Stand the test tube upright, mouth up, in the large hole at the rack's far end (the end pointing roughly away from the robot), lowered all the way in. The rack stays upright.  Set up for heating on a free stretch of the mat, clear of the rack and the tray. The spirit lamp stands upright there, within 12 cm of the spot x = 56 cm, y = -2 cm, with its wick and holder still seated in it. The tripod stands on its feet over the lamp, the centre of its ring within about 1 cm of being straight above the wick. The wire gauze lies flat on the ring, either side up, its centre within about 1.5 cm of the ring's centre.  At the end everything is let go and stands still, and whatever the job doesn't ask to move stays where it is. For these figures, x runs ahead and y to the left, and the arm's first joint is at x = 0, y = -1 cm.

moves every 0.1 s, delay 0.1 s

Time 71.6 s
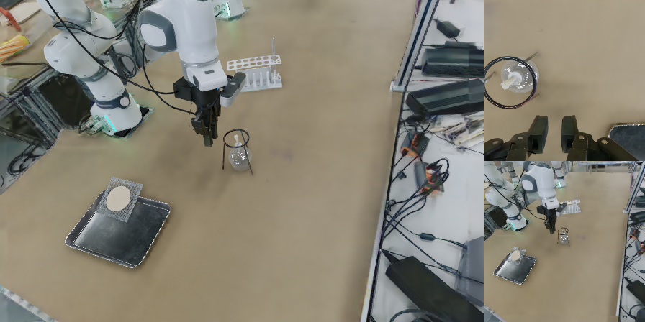C549 R459640398491598485470483406017e375518466

R458503504485502504506
R458505502484502504505
R456508504482502504505
R457509505481502504505
R464509505482501503500
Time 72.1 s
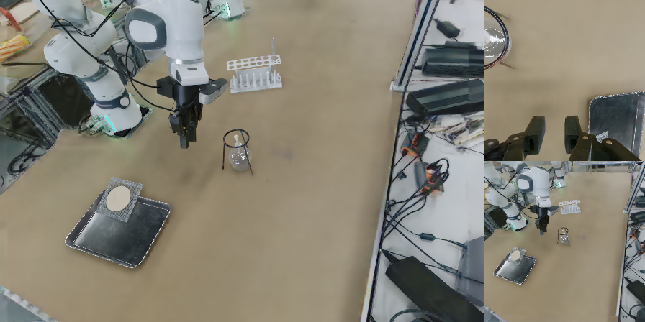C549 R442643398480593468470463412028e367517470

R463511505482501503500
R461512503481502503500
R465511502483502503500
R463512503482502504508
R461513502481501505508
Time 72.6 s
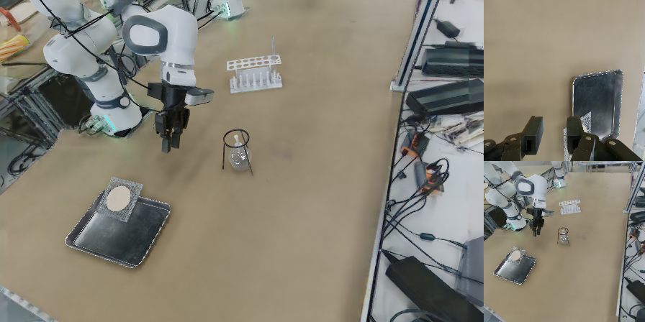C549 R428648398472583451471444422030e364516473

R465511502482501504506
R463514503482501504504
R462516502482501505500
R465517501483501505500
R465522501483501505500
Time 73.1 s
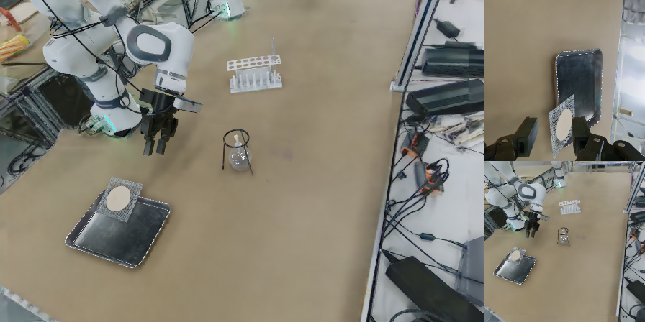C549 R413652398464567435475426437040e366516473

R465526501484501505500
R465529501484500505500
R468531501486500505500
R473531501488500504500
R479529501490499503500
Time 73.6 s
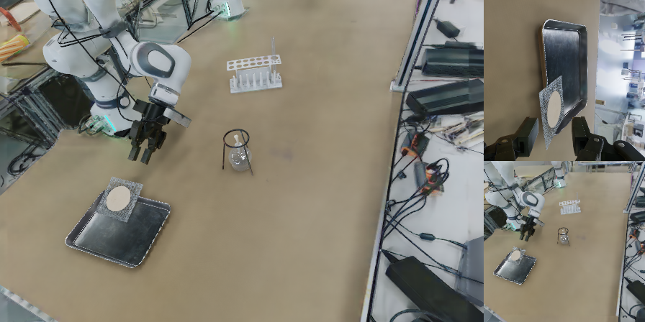C549 R398660398457551426480414453040e376518469

R485525501492499502500
R489522501493498501500
R496516501495498500500
R500515500496497499500
R503514500497497499500
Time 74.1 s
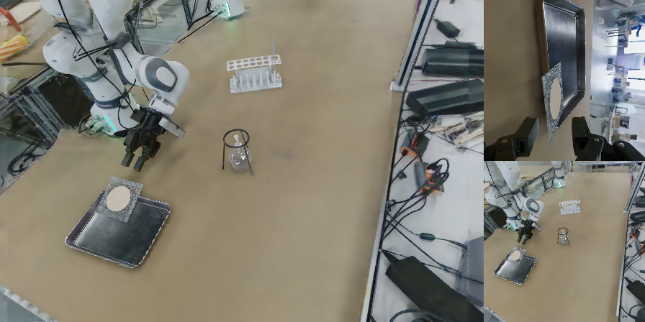C549 R391666398454544423482410460040e387522464

R504514499497497499500
R504514499497497499500
R504515499497497499500
R504515499498498499500
R505513500498498499500
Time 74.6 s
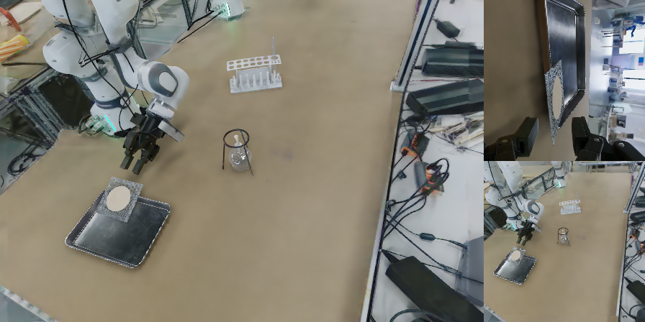C549 R390669398454541422483409462040e391524462

R506511500499497499500
R507509500499497499500
R507507501500497498500
R507506501500497498500
R508506501500497498500
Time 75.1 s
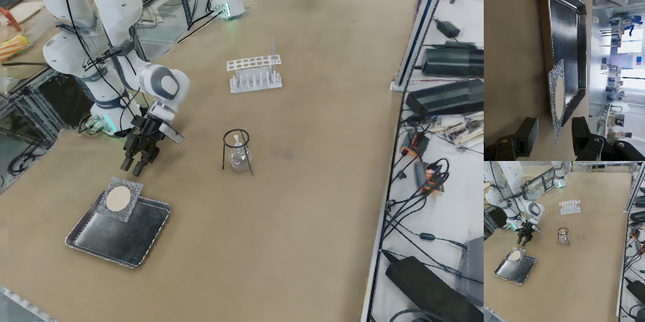C549 R390670397454540421484409463040e393526461

R506506502
R505506503
R503505502
R502503501
R501502501
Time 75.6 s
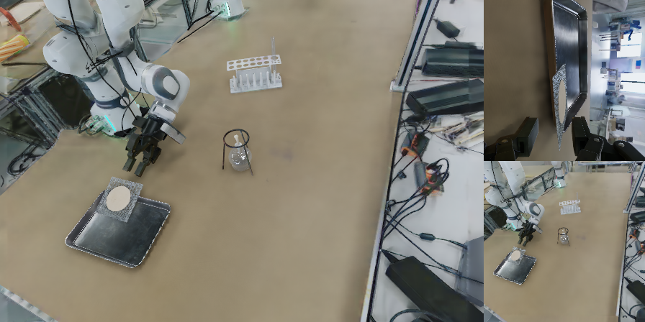C549 R391671397456540420484408463040e394526461

hold
hold
hold
hold
hold
hold
